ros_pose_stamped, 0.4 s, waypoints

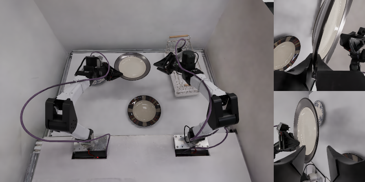R 405 -110 260, 64 68 -36, 3 -49 -87, 43. L 367 120 235, 50 -70 -51, 31 -40 86, 7. Camera -164 30 976, 48 -1 -87, -2 -100 0
right_pose: {position: {x: 0.4053, y: -0.1100, z: 0.2596}, orientation: {x: -0.809, y: 0.162, z: -0.302, w: 0.477}}
right_gripper: {position: 0.0433}
left_pose: {position: {x: 0.3671, y: 0.1199, z: 0.2349}, orientation: {x: 0.824, y: 0.273, z: 0.145, w: 0.474}}
left_gripper: {position: 0.0065}

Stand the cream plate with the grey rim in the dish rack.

right_pose: {position: {x: 0.4266, y: -0.0657, z: 0.2338}, orientation: {x: -0.799, y: 0.171, z: -0.293, w: 0.497}}
right_gripper: {position: 0.0516}
left_gripper: {position: 0.0000}
